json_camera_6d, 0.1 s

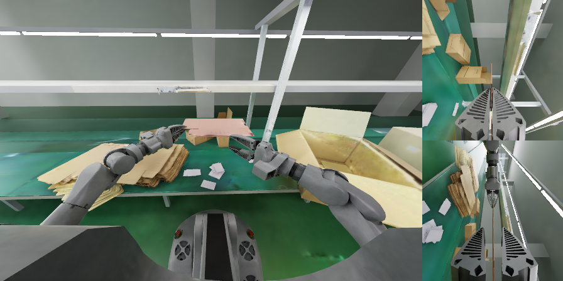R 96 8 542, -70 -36 61, 1 -86 -51, 50. L -150 -70 674, 53 -43 73, 0 -86 -51, 3. Base. Head 0 30. Camera 609, 0 -86 -51
{"right": {"position": [0.096, 0.008, 0.542], "rotation": [-0.711, 0.351, -0.609, 0.008, -0.862, -0.506], "gripper": 0.050}, "left": {"position": [-0.150, -0.070, 0.674], "rotation": [-0.849, -0.266, 0.456, -0.003, -0.861, -0.508], "gripper": 0.003}, "base": [0.000, 0.000, 0.000], "head": [0.000, 0.530]}

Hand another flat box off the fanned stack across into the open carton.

{"right": {"position": [0.093, 0.007, 0.543], "rotation": [-0.709, 0.348, -0.614, 0.013, -0.863, -0.505], "gripper": 0.050}, "left": {"position": [-0.150, -0.070, 0.674], "rotation": [-0.849, -0.266, 0.456, -0.003, -0.861, -0.508], "gripper": 0.000}, "base": [0.000, 0.000, 0.000], "head": [0.000, 0.527]}
